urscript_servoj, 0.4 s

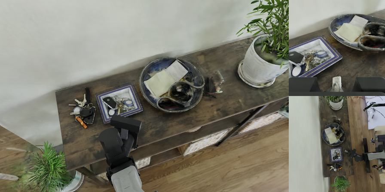R joints 6 102 42 28 35 21, 424 -38 29, 75 -49 -43, -55 -83 -1, 16. Camera 152 3 757, 47 -16 -87, -32 -95 0
servoj([0.1103, 1.7871, 0.7368, 0.4917, 0.6105, 0.3585])
rq_move(200)

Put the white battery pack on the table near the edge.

servoj([0.1136, 1.8016, 0.7452, 0.4825, 0.6401, 0.3704])
rq_move(255)
